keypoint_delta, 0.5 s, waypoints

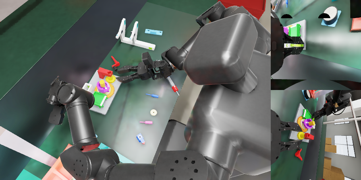R -89 832 603, -93 37 6, 7 0 100, 41. L -285 852 445, 13 93 35, -94 0 34, 12. Camera 886, 0 85 52, 100 0 0

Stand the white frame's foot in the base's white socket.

R500500500500500496500500505 L491468478509502490487502498
